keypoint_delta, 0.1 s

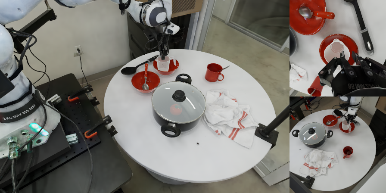R 92 609 870, 2 100 -9, -23 9 97, 32. Camera 690, -2 75 66, 100 3 0

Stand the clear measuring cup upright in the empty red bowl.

R499499499499500504501499495
